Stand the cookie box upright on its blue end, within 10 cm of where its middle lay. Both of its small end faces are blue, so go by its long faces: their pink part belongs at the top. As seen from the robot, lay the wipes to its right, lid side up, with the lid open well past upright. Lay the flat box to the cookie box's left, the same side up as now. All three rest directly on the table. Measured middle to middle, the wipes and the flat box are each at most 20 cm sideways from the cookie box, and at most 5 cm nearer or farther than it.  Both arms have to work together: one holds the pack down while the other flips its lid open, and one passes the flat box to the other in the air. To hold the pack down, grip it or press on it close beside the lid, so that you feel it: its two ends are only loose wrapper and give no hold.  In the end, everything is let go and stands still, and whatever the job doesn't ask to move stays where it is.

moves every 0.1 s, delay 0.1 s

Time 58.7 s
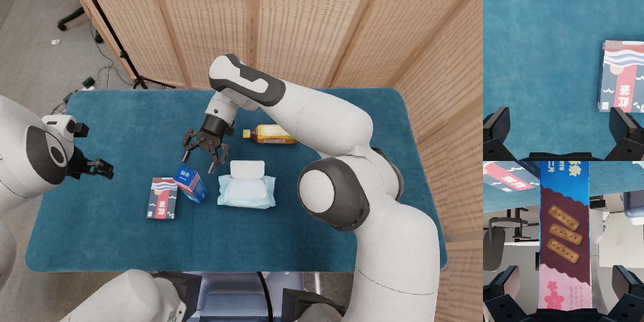C568 R462676315460530414591500458080e548608281 L394665304500600500600500500085e448551210

R506464510
R502480502
R500495500
R500503499
hold
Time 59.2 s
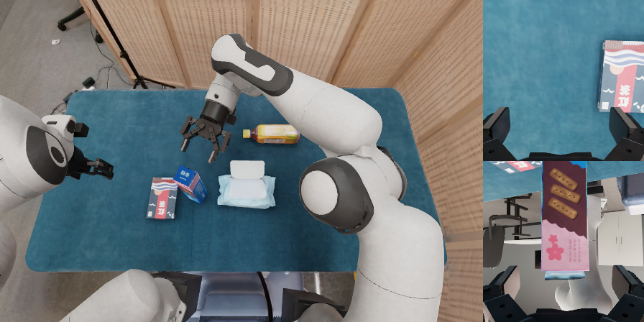C568 R463665318460531413591499458080e548606280 L394665304500600500600500500085e448551210

hold
hold
hold
hold
hold
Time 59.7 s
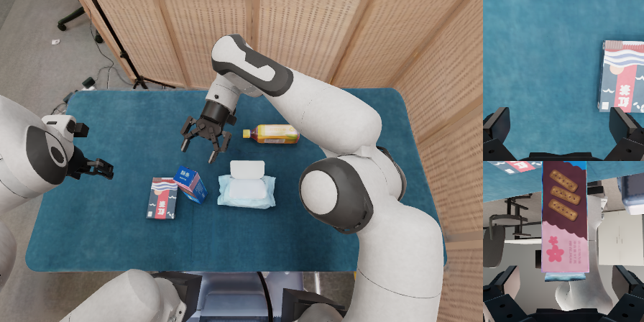C568 R463665318460530414591499458080e548606280 L394665304500600500600500500085e448551210

hold
hold
hold
hold
hold
